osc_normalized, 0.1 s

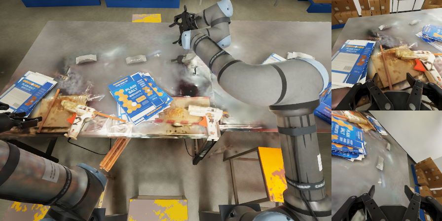R 900 -62 181, 28 74 -61, 77 21 61, 88. L 450 586 84, 64 -21 -74, -30 -95 0, 86. Camera 77 -4 744, 51 -2 -86, -2 -100 1

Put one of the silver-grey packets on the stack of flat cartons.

[0.000, 0.000, 0.000, 0.000, 0.000, 0.000, -1.00, -0.001, 0.000, -0.003, 0.000, 0.000, 0.000, -1.00]
